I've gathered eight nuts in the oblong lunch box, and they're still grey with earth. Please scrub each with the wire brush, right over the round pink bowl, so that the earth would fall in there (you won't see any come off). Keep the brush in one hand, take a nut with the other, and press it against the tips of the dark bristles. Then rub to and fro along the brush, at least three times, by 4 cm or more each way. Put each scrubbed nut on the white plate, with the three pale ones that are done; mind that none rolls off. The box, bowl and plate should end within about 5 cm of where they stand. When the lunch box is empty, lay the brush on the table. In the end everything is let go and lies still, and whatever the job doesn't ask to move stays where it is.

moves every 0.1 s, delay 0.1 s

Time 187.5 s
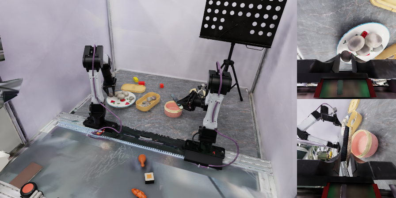C534 R550677501421520557538590521032 L438693551512598513599488501035

L501512492497499502490
L501512491497499502490
L501512490497499502490
L500511491497499502490
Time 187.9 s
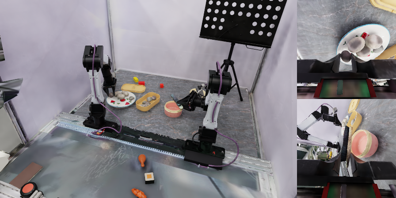C534 R550677501421520557538590521032 L438695550512598513599488501035

L500507495498499502490
L499503499
hold
hold
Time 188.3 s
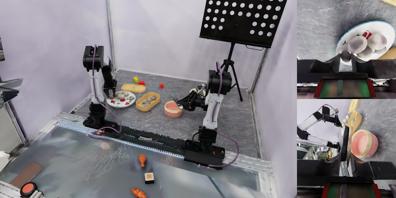C534 R550677501421520557538590521032 L439696549510599511599489502035

hold
hold
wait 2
L500500499499500500514
L500500499499500500508
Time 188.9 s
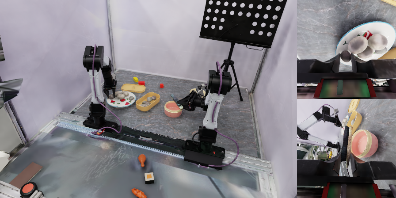C534 R550677501421520557538590521032 L438696549510599511599490503035

L500499499499500500508
L500498499
L499486494497501500500
L498474491496501500500
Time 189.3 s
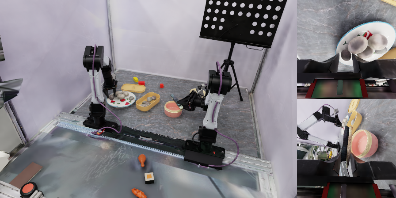C534 R550677501421520557538590521032 L438696549510599511599490503043

L494455492498499504500
L490437498503497507500
L511437506512491512500
L533445510518485515500
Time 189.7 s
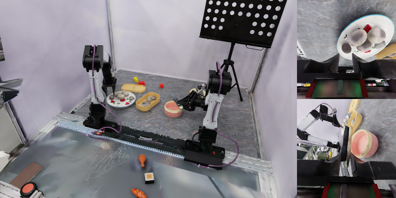C534 R550677501421520557538590521032 L437685548505599510600495505043

L558468505518485514500
L568485503517485511500
L566495501516484511513
L564498500515484511513
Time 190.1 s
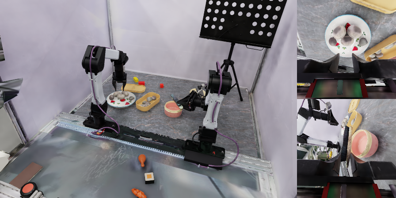C534 R550677501421520557538590521032 L459680545491597522599507508046

L564501500514485511510
L564501499514486511500
L561501496512487511500
L559500494510489512500
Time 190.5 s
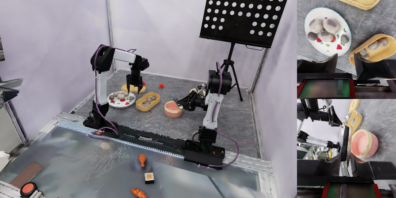C534 R550677501421520557538590521032 L483683541480593530598516514056

L550500496507492508500
L541500498505496505500
L519496500504497503500
L505492505504497502500
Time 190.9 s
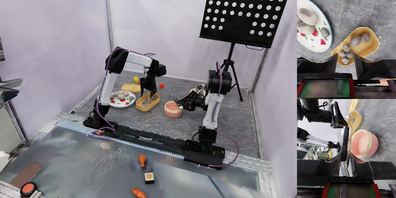C534 R550677501421520557538590521032 L501687538475591532597521515056

L496490507504497502500
L495490507503498502500
L496491507503499502500
L497491507503499502500
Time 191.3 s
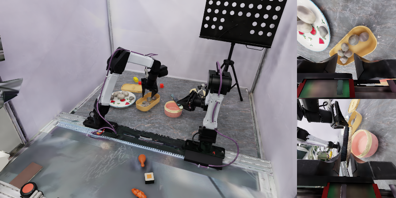C534 R550677501421520557538590521032 L500686538474591533596521517056

L497492507503499501500
L497495505
L497498503
L498498502
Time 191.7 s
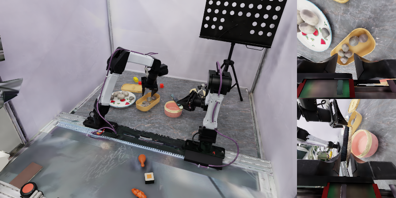C534 R550677501421520557538590521032 L500685539473590535596522518056

L499499502
hold
hold
hold
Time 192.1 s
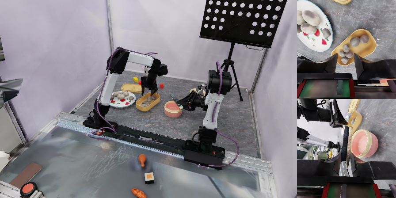C534 R550677501421520557538590521032 L499685539472590535596522518056

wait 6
L502507502501500498491
L503516504502500497491
L500522503502500498493
L495528500
L492529498
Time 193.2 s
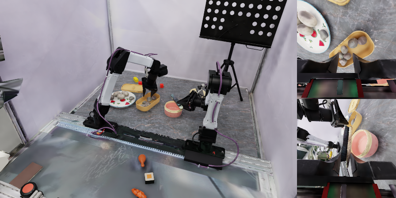C534 R550677501421520557538590521032 L500688540474590536596520519047

L493529498
L491528497499501501500
L488528496498501503500
L490522496498501503500
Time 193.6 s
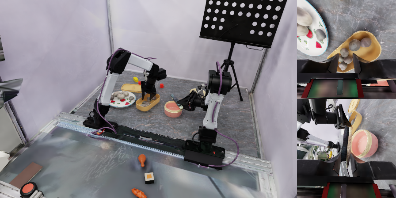C534 R550677501421520557538590521032 L498694540474590536596519520047

L492517496498501503500
L494513496498501503500
L493513496498501503500
L493513495498501503500
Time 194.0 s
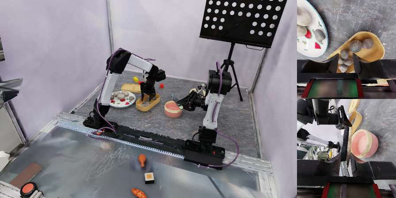C534 R550677501421520557538590521032 L498695540474590536596519520047

L493513495498501503500
L494511496498501503500
L495508497498501502500
L498504499
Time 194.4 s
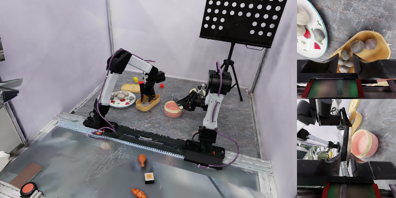C534 R550677501421520557538590521032 L497698539473590535596521520047

L498501499
hold
hold
L500499500500500500460
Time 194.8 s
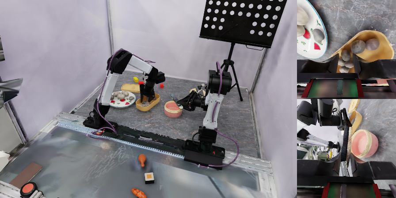C534 R550677501421520557538590521032 L496698539473590535596522519041

L500499500500500500460
L500499500500500500466
L500499500500500500468
L500499500500500500468
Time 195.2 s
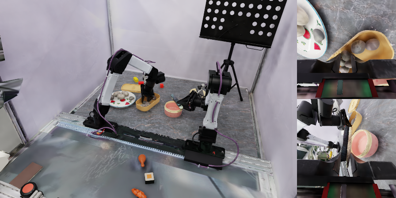C534 R550677501421520557538590521032 L496698539473590535596522519034

L500499499500500500468
L499488497499500502490
L497477495498500503490
L501463497499501502490
L508452501
L523435511513508489490
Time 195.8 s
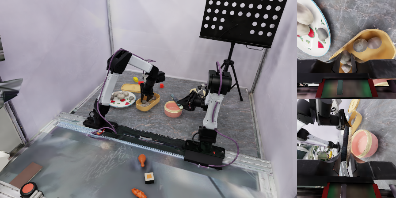C534 R550677501421520557538590521032 L496694539470590533595525518033

L534421518523515480490
L547408514533520472490
L562398509539523465490
L575409494540521464490
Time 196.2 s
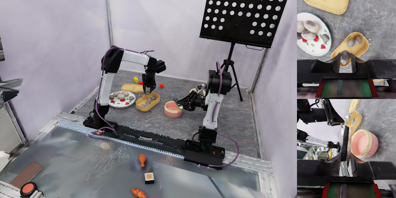C534 R550677501421520557538590521032 L505672542495583555600502507033

L583423484537518465490
L584437475534517468490
L582441471532517469490
L573452471530517471490
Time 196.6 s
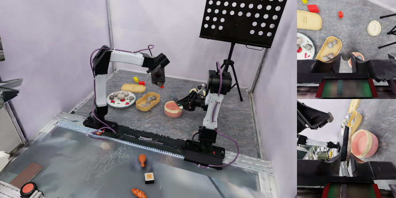C534 R550677501421520557538590521032 L528658533529561574596479480033

L566457473529516471490
L546484478521514481490
L530508480514512491490
L519506489509507494490
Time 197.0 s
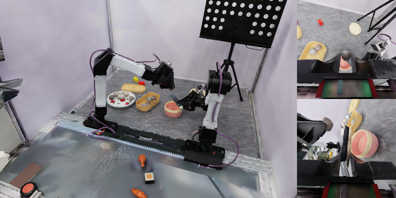C534 R550677501421520557538590521032 L541659523549542577587473459033

L515501493506504495490
L513490497504502494490
L512483498503501492490
L511485497502501493490
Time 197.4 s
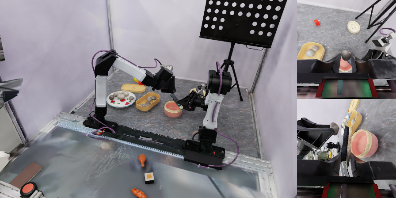C534 R550677501421520557538590521032 L542663523550540577587476456033

L510486497502501493490
L509488496502501494490
L507490497501501496490
L504494498
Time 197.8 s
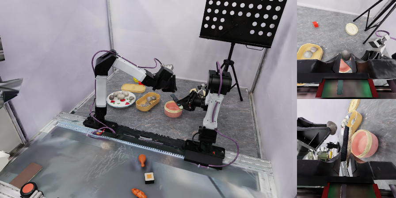C534 R550677501421520557538590521032 L544660522552536577585473455033

L502497500
L501497501
L501497501
L501497501
L501497501
L501497500
L501497500
L501498500
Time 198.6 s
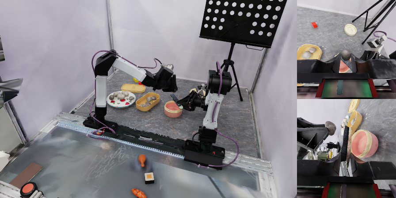C534 R550677501421520557538590521032 L545659522553536577585472455033

hold
hold
hold
hold
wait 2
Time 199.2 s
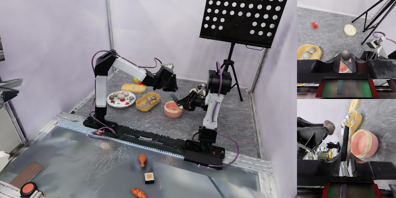C534 R550677501421520557538590521032 L545659522553536577585472455033

hold
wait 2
L498504489500502499490
L496508477500504498490
L497515470500506497490
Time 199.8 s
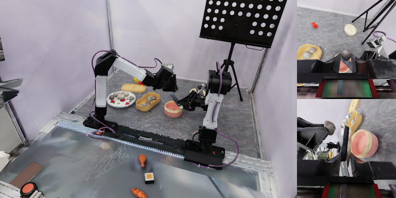C534 R550677501421520557538590521032 L545660521553536577584473454033

L498520467500507497490
L499517478500504497490
L501512487500502497490
L500508495
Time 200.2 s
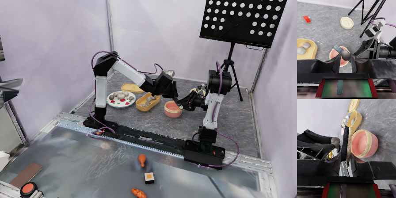C534 R550677501421520557538590521032 L546665512559536572581473448033

L497510498
L495512499
L495513499
L495513499
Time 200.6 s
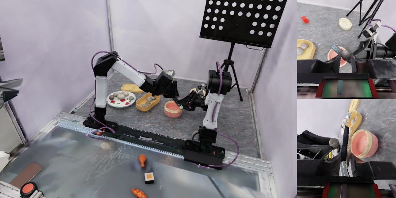C534 R550677501421520557538590521032 L546664512560535572580472447033

L495512499
L495511499
L498507499
L500503500
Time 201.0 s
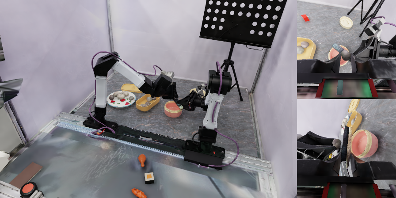C534 R550677501421520557538590521032 L545667511559536572581473448033

hold
hold
hold
hold
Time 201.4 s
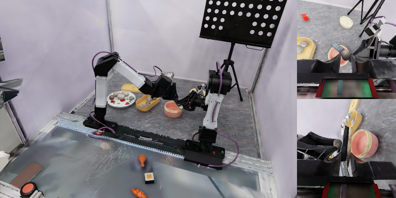C534 R550677501421520557538590521032 L545667511559535573581472448033

hold
R500495502502500500490
R500489503505500501490
R499492501503499501490 L496500509500498500490
R498495498501498501490 L493500519500495500490
R497498495500497501490 L486501536500491501490
R497498493499496502490 L480501552500487501490
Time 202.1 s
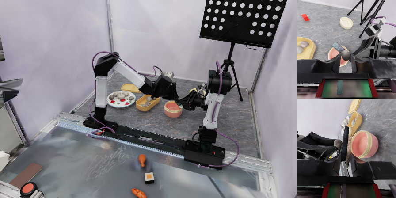C534 R550676502421520558538590521032 L545667513558535574581471450033

R498497496500497501490 L483502541500490501490
R499496498501498501490 L491502519500495502490
R500496501 L506502476500506502490
R501496503502500500490 L517501448500514502490
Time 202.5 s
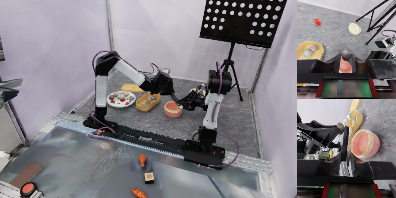C534 R549676501420519556537591521032 L541667524550534579586471458033

R501495504503501499490 L518502442499516502490
R502494505504502499490 L515502448499515502490
R500495502502500500490 L501502492499504502490
R499497499501499500490 L491503529499494502490
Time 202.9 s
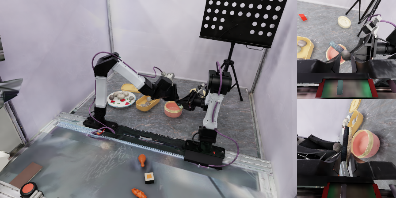C534 R549676501420519557537590522032 L546666507561534571579472446033

R498499497500498501490 L482503553499488502490
R498499495499497501490 L477503563499485502490
R498498497500498501490 L484503540499491502490
R499497499501499501490 L494503513499498502490
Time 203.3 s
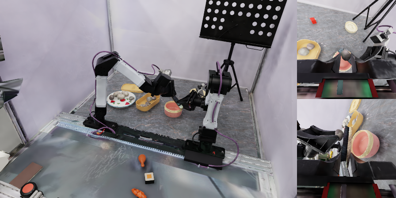C534 R549676501419519556536591521032 L541666524550534580586471458033

R500496502 L509503473499509502490
R501496503502501500490 L518504446499516502490
R501496504 L519503440499517502490
R502495505503501499490 L516504445498516502490
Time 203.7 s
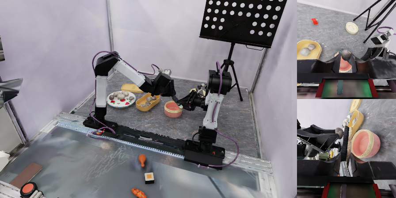C534 R549676501420519556536591521032 L544666514556533576582471451033

R500496502502500499490 L502504489498505502490
R499498499501499500490 L491504527499495503490
R499498497500498500490 L481504553499488502490
R498499495500497501490 L477504563499485502490
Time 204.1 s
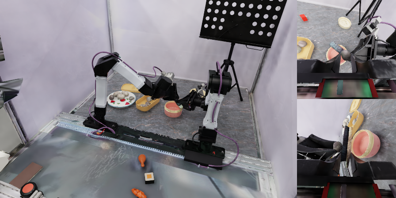C534 R549676501420519557536591521032 L544666514557533575582471451033

R499498497501498501490 L484504538499492503490
R500496501502500500490 L494504512499498503490
R501496503 L509504472499509503490
R502496504503501499490 L518504445499516503490
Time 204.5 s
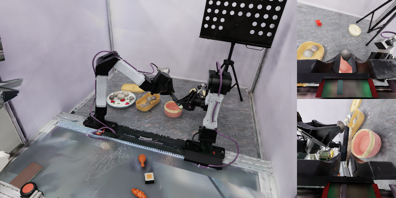C534 R549676501419519556535591521032 L541666522551533580586471457033

R502496505503502499490 L519504439499517503490
R502495506504502499490 L516505445498516503490
R501496503503501499490 L502505489498505503490
R500498500501499500490 L491505526498496502490
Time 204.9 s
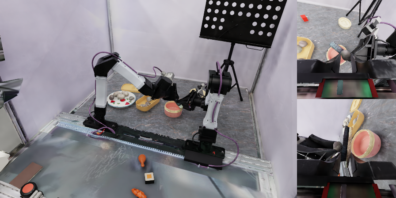C534 R549676501419518556536591521032 L546666508560533572580471447033

R499499497 L483505551498489502490
R498499496500497500490 L477504563498486502490
R498498497500498501490 L483505540499491503490
R500497499501499500490 L493505512499498503490
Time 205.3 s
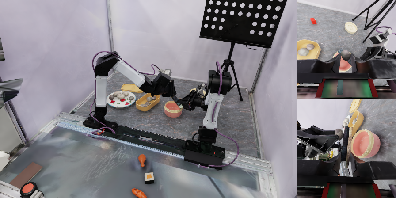C534 R549676501419519556535591521032 L541666525550533580586470459033

R501496502 L509505471499509503490
R501496503503501499490 L518505444499516503490
R502495504503501499490 L518505440499517503490
R502495505503502499490 L513505449499515503490
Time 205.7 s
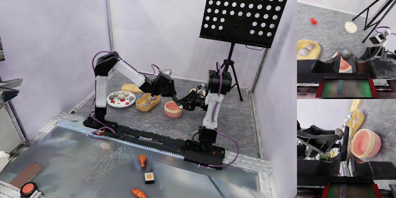C534 R549676501419519556535591521032 L545666513558533575581471450033

R501496502502500499490 L500505493498504503490
R500497500501499500490 L490505529499495503490
R499498498 L481505552498489503490
R498498496500497501490 L476505562499486503490
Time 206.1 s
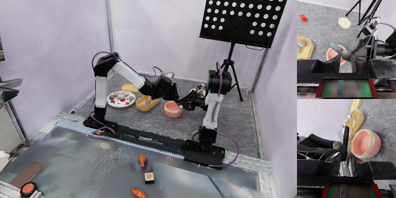C534 R549676501419519556535591521032 L545666514557533575582470451033

R500501499500500499490 L478500540498491505490
R503505503500502497490 L481496516498496506490
R503505503500503497490 L468495499490504515490
R503504504500503497490 L453490495483508521490
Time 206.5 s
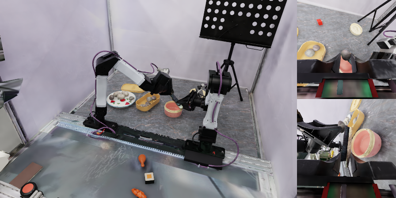C534 R549676500419519555535591520032 L538669525547538580588476460033

R503503504501502497490 L433490496477511522490
R503503503501502497490 L420492499474511519490
R503502503501502497490 L409505495472512520490
R503502504501502497490 L403519487470515524490
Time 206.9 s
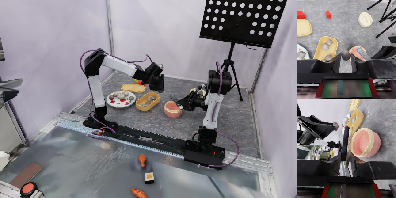C534 R549677500419520556536591520032 L517663529543559569590480461033

R502501504501502498490 L400530481469518526490
R502499503 L400530479469520526490
R501497503 L402524480471520523490
R501497502 L405517482473520520490
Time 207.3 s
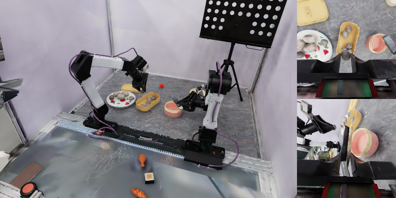C534 R550678501421521557538591519032 L487671531530582548591490460033

R501497502 L423509493481513514490
R500497501 L440502504489506509490
R500497501 L469496502495505504490
R500497501 L488493499497506500490
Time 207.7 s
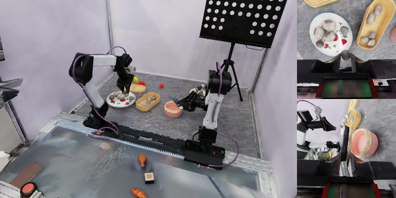C534 R550678501421521557538590519032 L464674534518592536592497461033

R500498501 L500492495498507499490
L503492495498506498490
L504492495498505498490
L504492496498504497490
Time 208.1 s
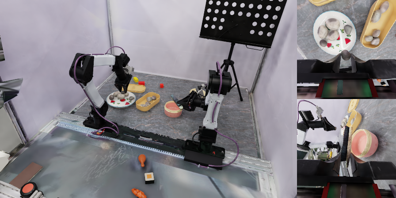C534 R550677501421521557538590520032 L463674533518592535591498458033

L504492496499504497490
L503494498499503498490
L501496498
L500497500
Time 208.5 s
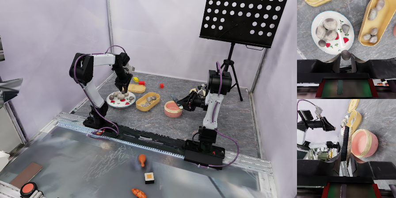C534 R550677501421521557538590520032 L465673532521592532589495455033

hold
hold
hold
hold
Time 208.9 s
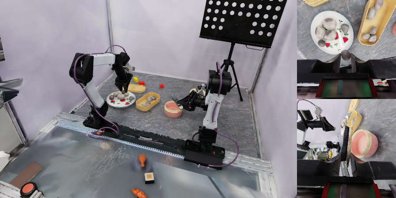C534 R550677501421521557538590520032 L465672532522592532589495454033

L491503505502490502490
L483505508502481504490
L470511512503466507490
L458516515503455509490
L451521514503449511490
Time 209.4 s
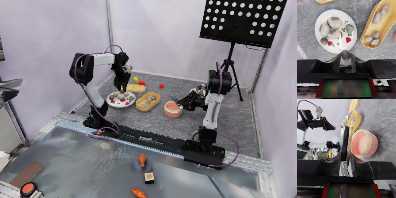C534 R550677501421521557538590520032 L459673535512592537596498474033

L448526512502448513490
L451530509501449513490
L452533508501450513490
L465538508502466509490
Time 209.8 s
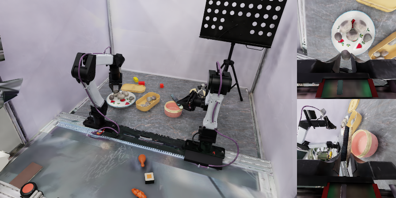C534 R550677501421521557538590520032 L446678539485592536598508520033

L477542509503481506490
L488541506502492503490
L494538504502496502490
L495533501501497501490
